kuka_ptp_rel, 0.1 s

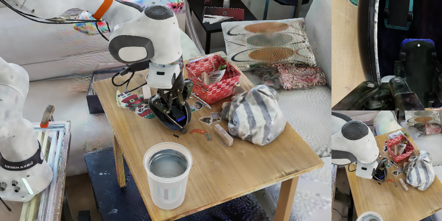R joints -4 -15 4 -142 5 134 62, 474 14 52, 12 6 -99, 89 43 13, 31. Camera 376 -894 867, 6 74 -66, 100 -9 -1

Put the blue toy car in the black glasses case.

PTP_REL {A1 -0.07, A2 -0.11, A3 0.10, A4 -0.14, A5 0.07, A6 0.22, A7 -0.03}
GRIP(0.3)
